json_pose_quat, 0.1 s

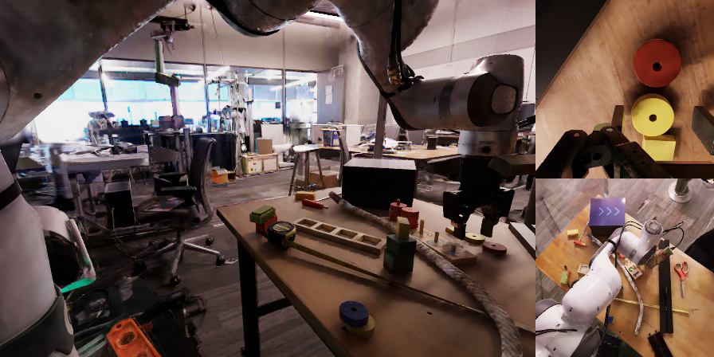R 732 -181 16, 0 -1 -100, -86 52 0, 56. Camera 69 -308 265, 62 75 -22, 77 -64 -3
{"arm": {"position": [0.732, -0.181, 0.016], "rotation": [0.003, 0.491, -0.871, 0.002], "gripper": 0.056}}

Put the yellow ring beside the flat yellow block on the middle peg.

{"arm": {"position": [0.735, -0.182, 0.015], "rotation": [0.000, 0.492, -0.871, 0.002]}}
